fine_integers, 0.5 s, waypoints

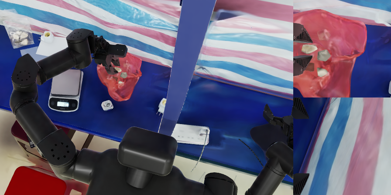R 483 -447 166, 75 29 -59, 38 -93 2, 108. L 501 260 44, 9 -24 -97, -100 -3 -8, 28. Camera -104 -54 1572, 31 9 -95, 27 -96 0
48307,-44724,16563,-26142,-5289,-13403,10780,50115,26014,4364,21529,-21050,3556,2766

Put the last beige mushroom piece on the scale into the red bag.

48307,-44724,16563,-26142,-5289,-13403,10780,49174,26211,7356,21536,-21064,3563,4931
